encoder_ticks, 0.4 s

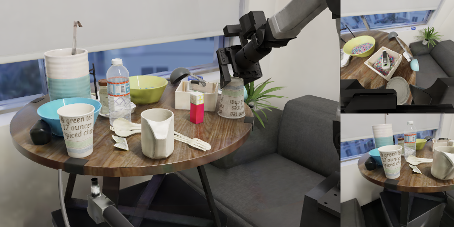R joints -20 103 65 3 1 0, 453 -171 97, 77 -30 -57, -36 -93 0, 73. Camera -195 672 405, 70 -62 -36, -67 -74 0
1815,3218,2788,2083,2055,2049,73

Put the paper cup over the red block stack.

1814,3220,2788,2083,2055,2049,61
